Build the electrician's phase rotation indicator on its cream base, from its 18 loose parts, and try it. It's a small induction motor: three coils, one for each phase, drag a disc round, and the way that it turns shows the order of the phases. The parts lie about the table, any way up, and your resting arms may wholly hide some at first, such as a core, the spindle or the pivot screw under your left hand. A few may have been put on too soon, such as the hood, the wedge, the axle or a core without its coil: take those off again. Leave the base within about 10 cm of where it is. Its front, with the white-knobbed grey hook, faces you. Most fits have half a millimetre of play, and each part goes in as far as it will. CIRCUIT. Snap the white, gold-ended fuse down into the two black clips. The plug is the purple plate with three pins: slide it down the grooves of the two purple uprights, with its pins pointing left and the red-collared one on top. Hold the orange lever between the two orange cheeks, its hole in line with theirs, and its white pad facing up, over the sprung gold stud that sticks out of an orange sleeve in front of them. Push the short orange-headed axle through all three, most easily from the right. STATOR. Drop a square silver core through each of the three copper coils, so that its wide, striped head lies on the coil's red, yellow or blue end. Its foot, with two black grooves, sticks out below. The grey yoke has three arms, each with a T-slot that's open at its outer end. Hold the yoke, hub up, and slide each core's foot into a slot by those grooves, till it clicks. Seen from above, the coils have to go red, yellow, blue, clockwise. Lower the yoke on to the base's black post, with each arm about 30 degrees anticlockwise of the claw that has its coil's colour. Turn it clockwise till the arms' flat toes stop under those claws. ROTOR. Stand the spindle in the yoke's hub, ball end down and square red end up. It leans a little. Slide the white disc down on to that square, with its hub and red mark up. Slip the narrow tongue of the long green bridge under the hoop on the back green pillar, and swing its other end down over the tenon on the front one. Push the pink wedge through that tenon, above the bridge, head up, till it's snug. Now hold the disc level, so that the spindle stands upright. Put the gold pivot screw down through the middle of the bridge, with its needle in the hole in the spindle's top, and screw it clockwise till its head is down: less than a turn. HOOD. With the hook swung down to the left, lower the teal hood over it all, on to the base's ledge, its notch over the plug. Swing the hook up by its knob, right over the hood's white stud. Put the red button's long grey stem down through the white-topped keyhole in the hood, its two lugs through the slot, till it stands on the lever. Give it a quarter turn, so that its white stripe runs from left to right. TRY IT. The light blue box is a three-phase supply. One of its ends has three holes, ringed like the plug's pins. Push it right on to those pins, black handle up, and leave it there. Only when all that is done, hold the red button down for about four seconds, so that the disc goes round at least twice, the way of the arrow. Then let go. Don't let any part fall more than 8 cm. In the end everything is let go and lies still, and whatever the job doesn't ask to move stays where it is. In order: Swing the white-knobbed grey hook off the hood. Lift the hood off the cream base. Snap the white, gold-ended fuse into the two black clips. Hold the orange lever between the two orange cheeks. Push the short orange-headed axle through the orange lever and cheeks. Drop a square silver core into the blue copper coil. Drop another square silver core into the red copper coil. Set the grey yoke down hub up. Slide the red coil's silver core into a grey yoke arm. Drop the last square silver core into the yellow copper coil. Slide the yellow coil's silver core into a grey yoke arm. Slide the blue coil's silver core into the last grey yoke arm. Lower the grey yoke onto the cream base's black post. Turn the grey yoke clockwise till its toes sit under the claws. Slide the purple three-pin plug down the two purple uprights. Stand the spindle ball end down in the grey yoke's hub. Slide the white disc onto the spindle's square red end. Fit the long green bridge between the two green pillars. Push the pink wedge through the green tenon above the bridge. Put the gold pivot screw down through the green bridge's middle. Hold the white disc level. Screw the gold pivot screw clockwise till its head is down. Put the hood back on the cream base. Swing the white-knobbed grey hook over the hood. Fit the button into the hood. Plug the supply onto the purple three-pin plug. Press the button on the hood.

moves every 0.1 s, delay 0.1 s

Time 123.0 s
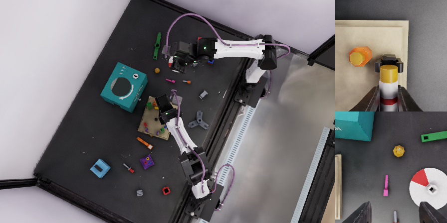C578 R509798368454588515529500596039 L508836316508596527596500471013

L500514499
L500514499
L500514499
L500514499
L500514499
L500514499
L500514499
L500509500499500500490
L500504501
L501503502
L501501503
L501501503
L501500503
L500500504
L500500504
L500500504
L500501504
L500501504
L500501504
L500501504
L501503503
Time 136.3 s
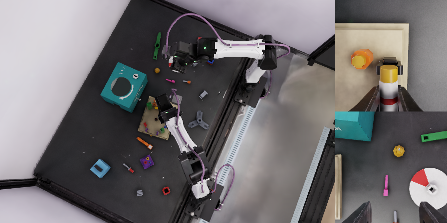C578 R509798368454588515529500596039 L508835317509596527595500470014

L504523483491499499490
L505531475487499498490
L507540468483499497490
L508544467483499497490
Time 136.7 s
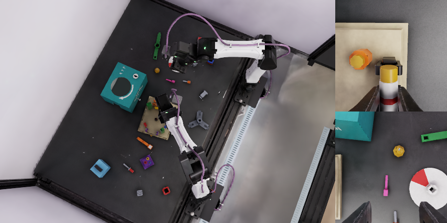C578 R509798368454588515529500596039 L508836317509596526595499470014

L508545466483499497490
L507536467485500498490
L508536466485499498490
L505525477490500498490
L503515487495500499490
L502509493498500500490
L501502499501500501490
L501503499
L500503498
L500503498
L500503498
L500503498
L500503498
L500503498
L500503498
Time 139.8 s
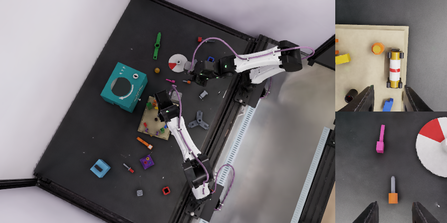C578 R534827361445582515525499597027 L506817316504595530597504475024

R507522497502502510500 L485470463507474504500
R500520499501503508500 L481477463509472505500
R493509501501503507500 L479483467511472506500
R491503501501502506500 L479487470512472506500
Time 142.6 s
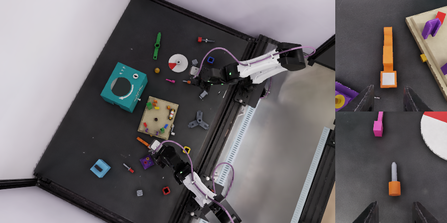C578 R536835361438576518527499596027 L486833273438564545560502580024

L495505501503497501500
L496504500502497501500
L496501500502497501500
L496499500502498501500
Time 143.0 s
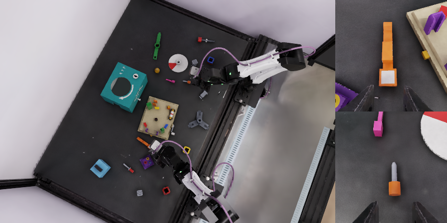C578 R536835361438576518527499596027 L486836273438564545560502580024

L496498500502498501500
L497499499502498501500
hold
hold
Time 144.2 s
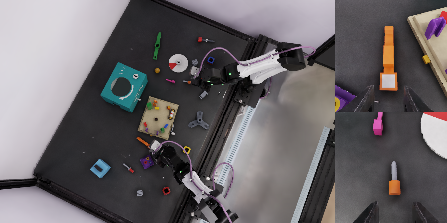C578 R536835361438577518527499596027 L485835274436563545559501581027

R495513503 L495512501500499497507
R494515504 L495509504
R492512504499499501500 L494503508503501500500
R490510504 L494503510503502500500
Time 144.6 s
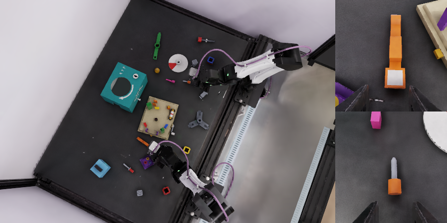C578 R535839361440578518527498596027 L484840273437565542557501582033

R492507503 L495501508503502500500
R492507501499497502500 L495498510503502500500
R492506501499497502500 L494497511503503501500
R491509501499497501500 L493500512503503501500
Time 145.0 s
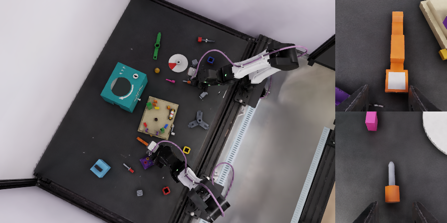C578 R534841362440578519528499596027 L483842273437566542556501583033

R492510501499497501500 L492499513503503501500
R492508501499497501500 L492498513503503501500
R493504500499497502500 L495498510501503500500
R495502500499497502500 L497498508
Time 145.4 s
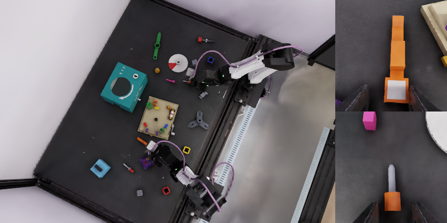C578 R532843362441578519528498596027 L481843274436564543556500583033

R496501500499497502500 L499498507500503499500
R497502500499497501500 L499498507500503499500
R498503500499497501500 L499498507500503499500
R499503500 L499498506
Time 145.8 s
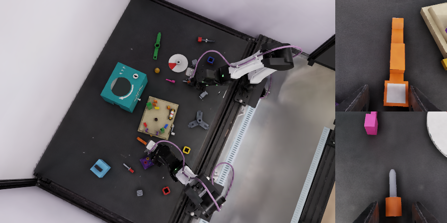C578 R531843362439577518527499596027 L480843275437564544556499583033

R499502499 L499499504
L500499502
hold
hold
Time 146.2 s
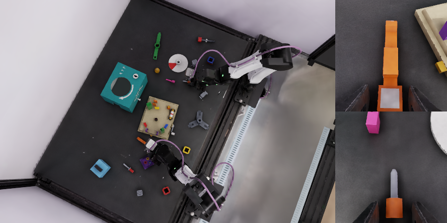C578 R531844362439577516525500597027 L480843276438565545558499582033

hold
L499498501
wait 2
R501500500500501499473 L500499501500500500467
R501500500500501499473 L500499500500500500467
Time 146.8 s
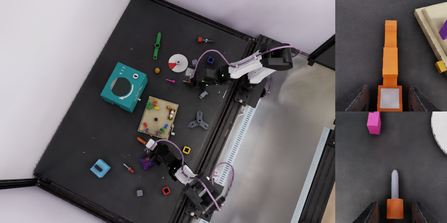C578 R531844362438577516525500597021 L480843276438565545558499581026

R501500500500501499486 L500499500500500500482
R501500500500501499489 L500499500500500500482
R501500500500501499489 L500499500500500500482
R500500500500501499489
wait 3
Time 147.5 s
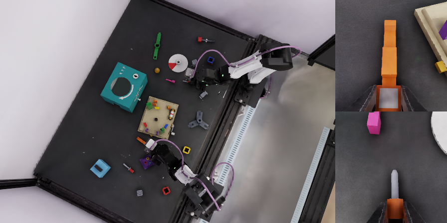C578 R531844362439577516525500597012 L480843276438565545558499581019

hold
hold
hold
hold
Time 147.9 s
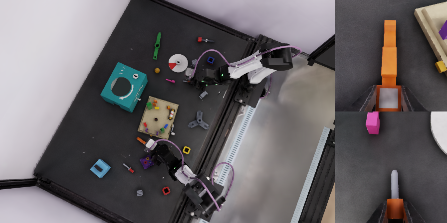C578 R531844362439578516526500597012 L480843276439565544558499581019

R500491501 L500491500
R501482501 L500482500
R501472500 L500469501501499501490
R499463499 L499460503
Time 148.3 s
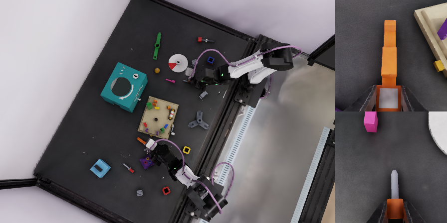C578 R532842362441579517526499597012 L480839276438565545558499581019

R497467499500497502490 L500457501500497500490
R498477499500496500490 L501460497498495498490
R501488499501494498490 L504468495496494497490
R496489496501489495490 L507472498496493496490
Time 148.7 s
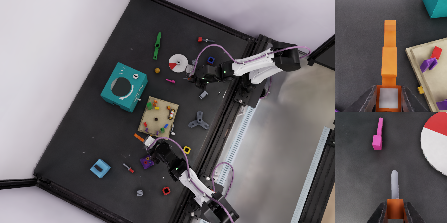C578 R531834362440579517526499597012 L479823278435560547557498582019

R489485494501484495490 L509474502496493496490
R481483491500480495490 L513479514497492496490
R481488489499477493490 L515481523498490497490
R486495488499478493490 L514488523498490498490
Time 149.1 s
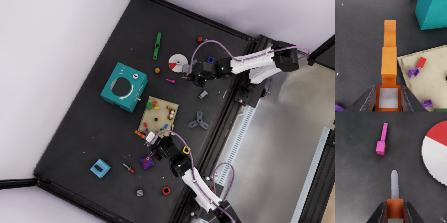C578 R527830362445582512515496599012 L483811284435562545556498583019

R488497488499477493490 L513498525497488498490
R488496487498477494490 L511504525497486499490
R486495488498477495490 L513504531498486500490
R485494488497477496490 L514503535499486500490
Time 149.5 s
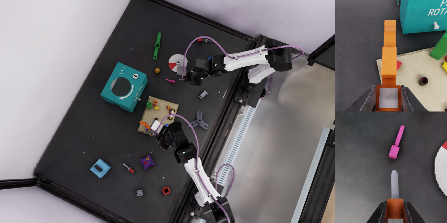C578 R525830361451587505501495600012 L489809293435564541552499585019

R486495488496476496490 L512502534500485501490
R487495487496476496490 L511502533500485502490
R487495487495476497490 L512505532500485502490
R488495486494476498490 L513507531499486502490
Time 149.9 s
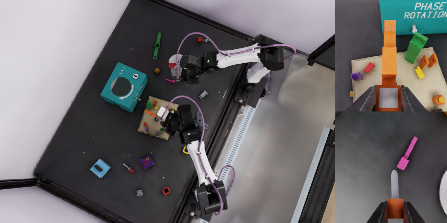C578 R520830360458590495481497598012 L495809309433565536546499589019

R488495487494476498490 L514508532499487502490
R487496486493474498490 L513512531499487503490
R486495485492472499490 L513517530499488503490
R489495486492476500490 L509517520498489503490
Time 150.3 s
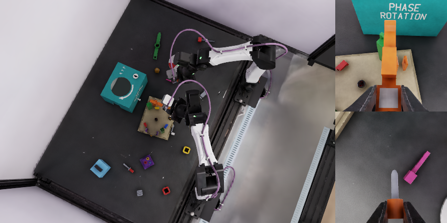C578 R515830358464592485464501593012 L501810322431565532539497592019

R491495486491478501490 L505521510498490503490
R493494486491479501490 L501522503498491504490
R492494486491480502490 L498527499498492504490
R492494487491481502490 L497532499498493504490
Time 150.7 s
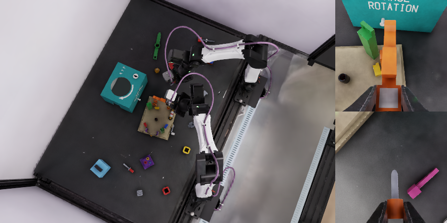C578 R513830357469592477451506587012 L503815326430566528535498594019

R492494486490481503490 L497536499499494504490
R491494486489481503490 L497539499500494504490
R487493485487477504490 L497533497500495504490
R485493484484474504490 L498526495499496504490
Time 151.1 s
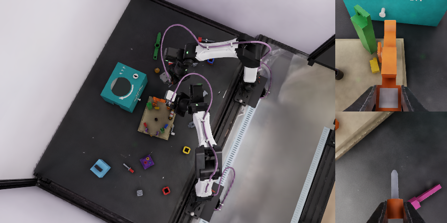C578 R509830356474591467438511578012 L503823327429566525532498595019

R482493482482472506490 L498516495499497505490
R483493481480472507490 L498511495499497505490
R485492479479472509490 L498511494498497504490
R484490478477472510490 L498512493498497504490
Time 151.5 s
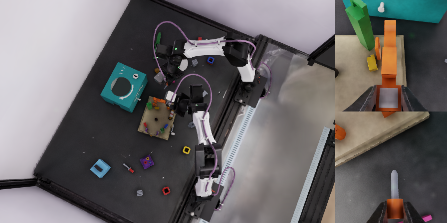C578 R502831354481586452422517561012 L503824327429565525532497595019

R482489478477474512490 L498512493498497504490
R481489477476476513490 L498510494498498503490
R484491478477480513490 L499505497
R487491480478484512490
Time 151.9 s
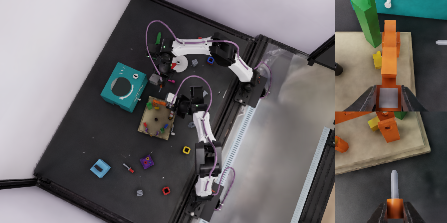C578 R494833351486577437410517540012 L503828325426564522529501596019

R494489484482489509490 L499497501
R497491486485493507490 L500498501
R499493488488496506490
R499495489489497505490
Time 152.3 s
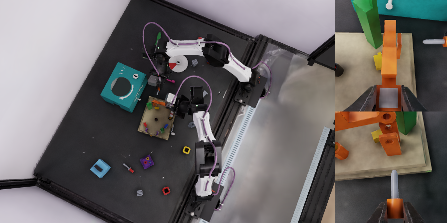C578 R492834348489571431406516532012 L503828325426563522529501596019

R498496488490497505490
R498497486491498504490
R497497483491498504490
R497496482491498504490
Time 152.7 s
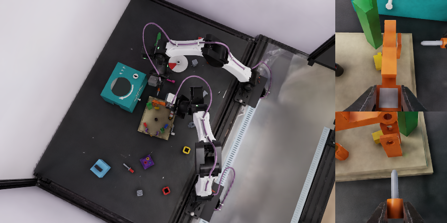C578 R491835348488571430406515531012 L503828325426563522529501596019

R499496482491498503490
R501496482491498502490
R502496483490498501490
R503496484490499500490
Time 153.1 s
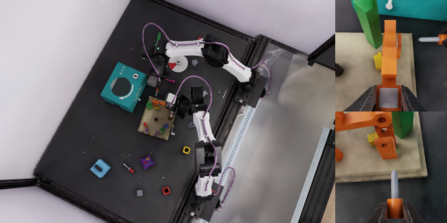C578 R490835348487571430406513530012 L503828325426563522529501596019

R503496485490499500490
R503496485490499500490
R503496486491499500490
R502496489493499501490
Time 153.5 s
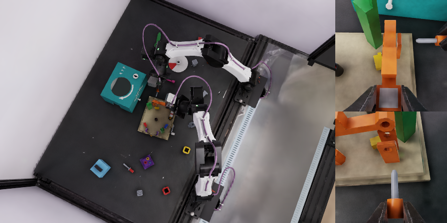C578 R491835346488568427406515530012 L503828325426563522529501596019

R500496492495499501490
R499496496497500501490
R499497499
hold
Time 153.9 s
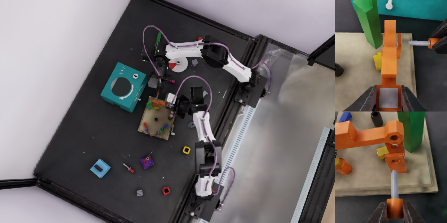C578 R491834343488564424405516528012 L503828325426563522529501596019

hold
hold
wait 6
L501501501500500498490
L502503501
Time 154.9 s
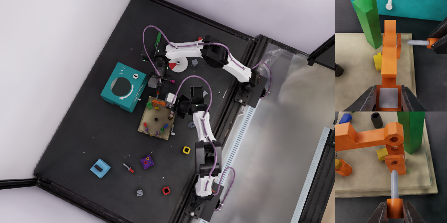C578 R491834343488564424405516528012 L503827325426563522529501596019

L502505501501500497490
L502508500
L502508499
L501507499
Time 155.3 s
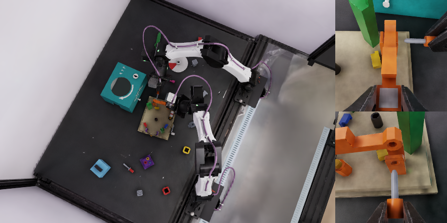C578 R491834343488564424405516528012 L503828326427564523530500595019

L500506499
L500506498
L500506498
L500506498
L500506498
L500506498
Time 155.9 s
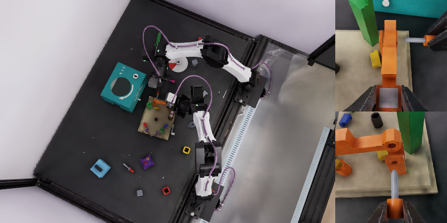C578 R491834343488564424405516528012 L503828326427565523530499596019

L500506498
L500506498
L500505498
L500504498
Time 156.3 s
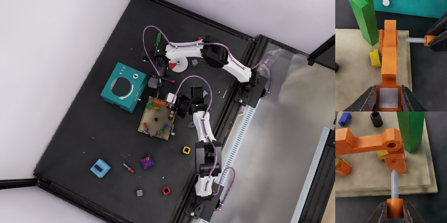C578 R491834343488564424405516529012 L503828326427565523529498596019

L500503499
L500503499
L500502500
hold
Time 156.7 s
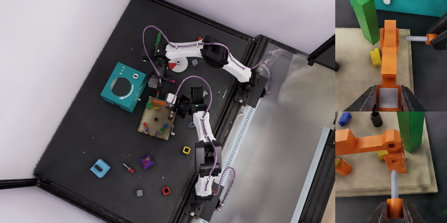C578 R491834344488564424405516529012 L503829326427565523529499596019

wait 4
L500500500
L500501500
L500503500
L500504500
L500506500
L500507500
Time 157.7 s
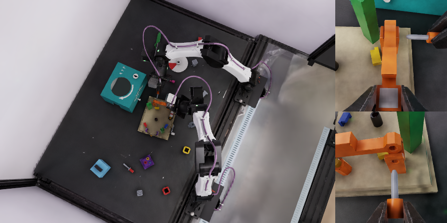C578 R491834344488564424405516529012 L503830326427565523529499596019

L500509499
L500510500
L500509500
L500506500
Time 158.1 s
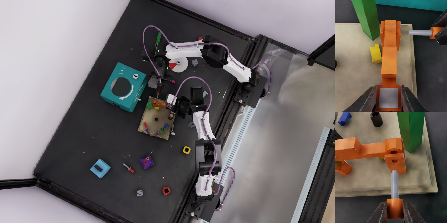C578 R491834344488564424405516529012 L503832326427565522529499596019

L500503500
hold
hold
hold
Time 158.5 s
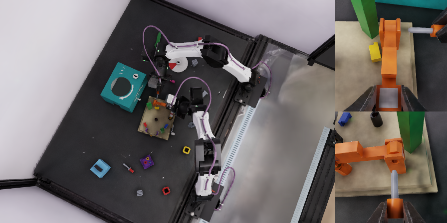C578 R491834344488564424405516529012 L503833326427565523529499596019

R499499500
R499498500501500501490 L500502500
R498498499
R498498498
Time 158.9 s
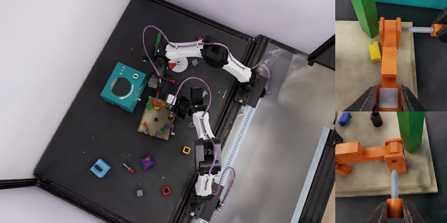C578 R491834344488564424405516529012 L503833326427565523529499596019

R498498498
R499499497
R499500496
R499500496
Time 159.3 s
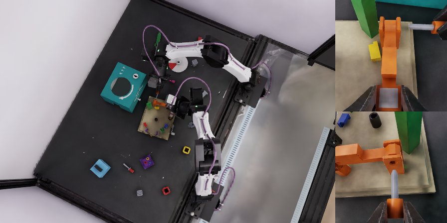C578 R491834344487564425406515529012 L503833326427565523529499596019

R499500496
R499500496
R500500496
R500500496
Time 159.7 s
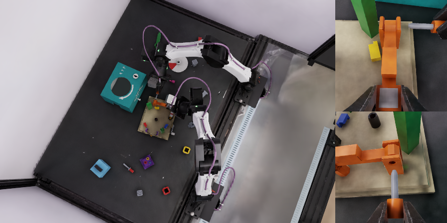C578 R490834343487565425406515529012 L503833326427565523529499596019

R500500497
hold
hold
hold
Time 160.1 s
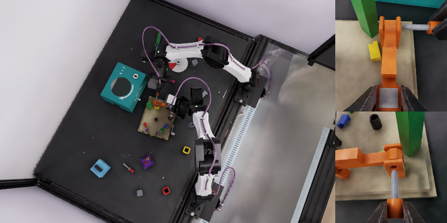C578 R490834342487565425405515529012 L503833326427565523529499596019

hold
R500500500 L500499500
R500499499
R500499498
R499500497
R499500496
R499500495
R499499494
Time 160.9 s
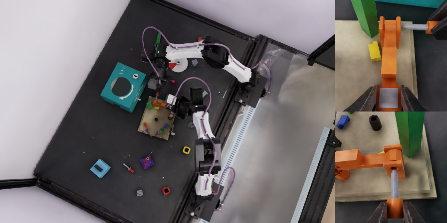C578 R490834342487565425405515529012 L503833326427565523529499596019

R499498494499499500490
R498498494
R498497493
R497497492498499501490
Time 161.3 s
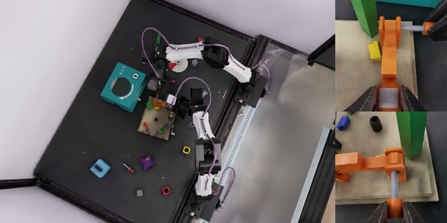C578 R490834341487565425405515529012 L503833326427565523529499596019

R497497490
R498496491498499501490
R498496492497499501490
R499496493497499501490
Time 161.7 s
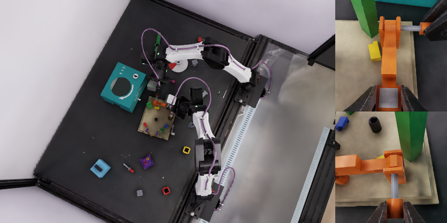C578 R490834340487566426405515529012 L503833326427565523529499596019

R499496495497499501490
R499496495497499501490
R499496495497499501490
R499496495497499501490
R500496496497499500490
R500496496497499500490
R499496496
R499496496
R499496496
R499496497
R499496497
R499496497
R499497499498500500490
R499498500498501500490
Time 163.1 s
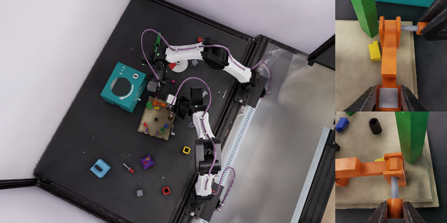C578 R490834340488566426405515528012 L503833326427565523529499596019

R499497496
R498497493498500501490
R498497493
R498496491497500501490
R498496489497499501490
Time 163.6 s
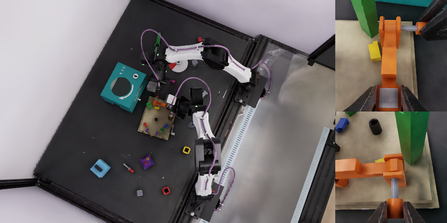C578 R490834339488566426405514528012 L503833326427565523529499596019

R498496489497500501490
R497496489497500501490
R498496489497500501490
R498496489497500501490
